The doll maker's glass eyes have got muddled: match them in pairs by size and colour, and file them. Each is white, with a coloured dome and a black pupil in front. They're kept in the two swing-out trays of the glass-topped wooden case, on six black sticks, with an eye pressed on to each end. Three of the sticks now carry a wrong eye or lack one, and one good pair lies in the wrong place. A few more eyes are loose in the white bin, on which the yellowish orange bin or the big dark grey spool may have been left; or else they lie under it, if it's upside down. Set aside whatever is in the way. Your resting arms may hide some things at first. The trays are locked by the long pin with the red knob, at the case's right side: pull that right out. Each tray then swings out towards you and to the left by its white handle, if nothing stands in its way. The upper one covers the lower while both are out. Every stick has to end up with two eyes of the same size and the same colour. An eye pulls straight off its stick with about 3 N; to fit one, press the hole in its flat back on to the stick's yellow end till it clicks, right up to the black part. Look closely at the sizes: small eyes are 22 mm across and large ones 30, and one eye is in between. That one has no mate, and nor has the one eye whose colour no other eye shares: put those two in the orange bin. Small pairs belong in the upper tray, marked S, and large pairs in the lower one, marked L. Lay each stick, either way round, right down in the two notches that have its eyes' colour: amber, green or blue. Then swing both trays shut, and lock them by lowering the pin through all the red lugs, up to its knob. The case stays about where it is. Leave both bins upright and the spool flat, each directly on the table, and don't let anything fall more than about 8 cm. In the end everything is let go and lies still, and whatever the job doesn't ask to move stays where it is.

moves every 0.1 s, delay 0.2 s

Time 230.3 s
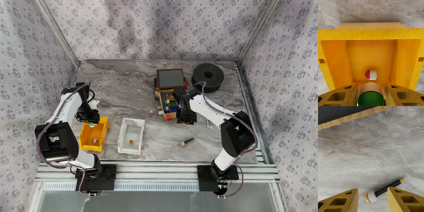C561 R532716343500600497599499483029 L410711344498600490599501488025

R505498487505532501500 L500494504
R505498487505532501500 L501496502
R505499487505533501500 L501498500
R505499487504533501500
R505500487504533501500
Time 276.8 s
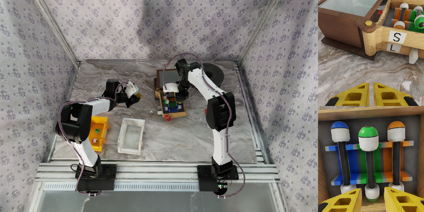C561 R522709381475597497492501600022 L472711386578549539544503410002

R496504498500497502500
R499503499
R500501500
hold
hold
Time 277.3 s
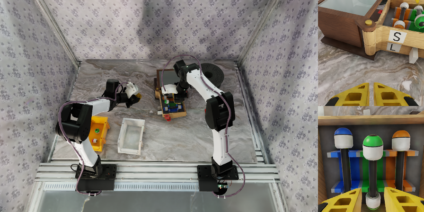C561 R520711380473596496488500599022 L472712386578549539544503410002

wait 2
R500502501
R499505502501500501500
R499505502
R498507501
R498506501
R497506500500500500500
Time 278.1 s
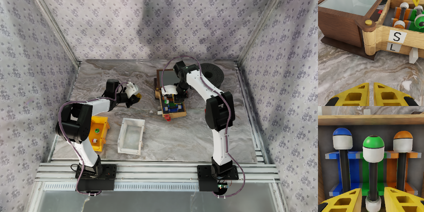C561 R520712380473596496488501599022 L472712386578549539544503410002

R498504500
R497501501
R497501501
R498501501
R498501500
R498500500
R498500500
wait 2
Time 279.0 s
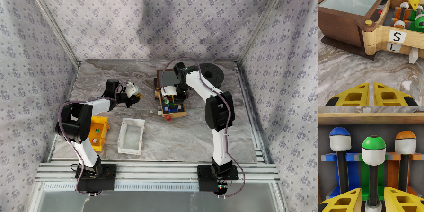C561 R520714380473596496487501599022 L472712386578549539544503410002

hold
hold
hold
R500499501
R500499501
hold
hold
R500499501
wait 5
R498503503501501501500
R496507504
R496511502
R497515498499501499500
R498513495
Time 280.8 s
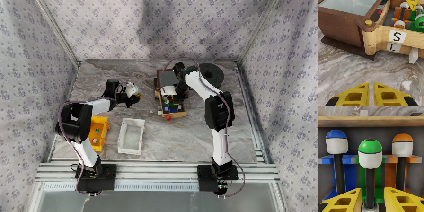C561 R519715381472596498487498599022 L472712386578549539544503410002

R500511494497500499500
R501509495
R502508495
R502508495498500499477
R502507495498500499477
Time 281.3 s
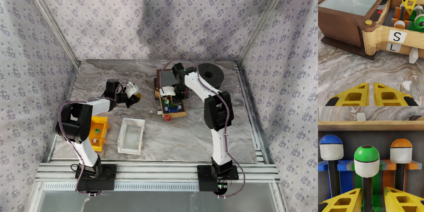C561 R518716381472596498487498599022 L472712386578549539544503410002

R501506498499500500491
R501506498499500500491
R501506498499500500491
R508493496499501495491
R515480494499502491491
R514481496501502483491
R513484495501502476491
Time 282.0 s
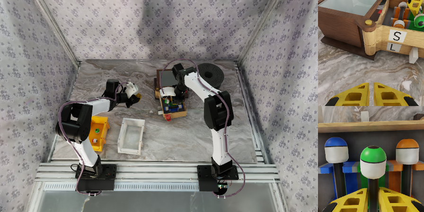C561 R518716380474596497488500599009 L472712386578549539544503410002

R509493494500501477491
R508501492499501482491
R509502493498501486491
R508498496500501489491
R504495499501501491491
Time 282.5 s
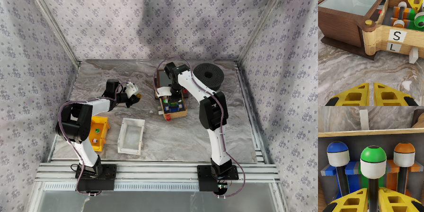C561 R517714380491600498487501599009 L472712386578549539544503410002

R501495498501500492491
R502495498501500493491
R505495498500500494491
R507494497500501495491
R507494497500501495491
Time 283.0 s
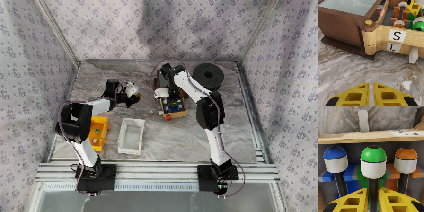C561 R515715380496600500487500599009 L472712386578549539544503410002

R507494497500501495491
R507494497500500496491
R506494498499500497491
R505495499
R503497500
